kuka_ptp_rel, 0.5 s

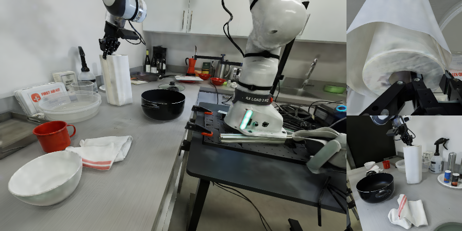R joints -7 21 -5 -112 8 157 -13, 706 -136 276, 41 -4 -91, 8 100 0, 28. Camera 176 567 355, 18 -88 -45, -97 -23 7

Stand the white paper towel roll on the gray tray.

PTP_REL {A1 1.71, A2 -6.01, A3 -1.08, A4 5.51, A5 -2.99, A6 -11.41, A7 3.51}
GRIP(25.5)
